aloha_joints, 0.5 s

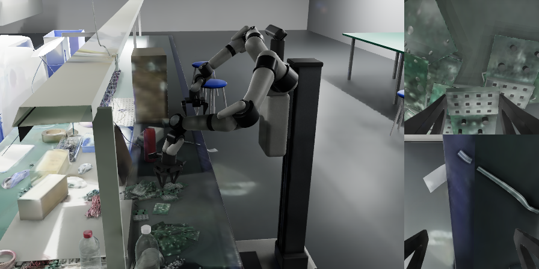R joints -56 95 -73 -119 -2 12 -56, 301 -371 142, -1 2 -100, 100 1 -1, 89. L joints -41 41 -52 -95 13 70 -37, 466 213 45, 8 -1 -100, -78 -62 -6, 53. Camera 492 1795 828, -10 -93 -34, -99 11 0
[-0.718, 0.717, -0.915, -1.658, 0.226, 1.218, -0.644, 0.59, -0.972, 1.665, -1.279, -2.081, -0.044, 0.210, -0.976, 0.99]

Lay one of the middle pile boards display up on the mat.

[-0.778, 0.699, -0.893, -1.815, 0.309, 1.421, -0.598, 0.52, -0.972, 1.665, -1.279, -2.081, -0.043, 0.210, -0.976, 0.99]
